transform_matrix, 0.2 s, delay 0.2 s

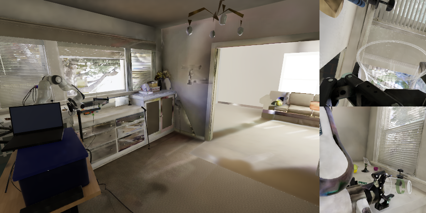R 517 -278 98, 92 38 4, -14 24 96, 88. Camera -2048 -81 601, 79 -56 -25, -58 -82 0
matrix: -0.355 -0.138 0.925 0.517 0.894 0.239 0.379 -0.278 -0.273 0.961 0.038 0.098; gripper: 0.088

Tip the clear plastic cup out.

matrix: -0.347 0.083 0.934 0.521 0.931 -0.093 0.354 -0.259 0.117 0.992 -0.045 0.110
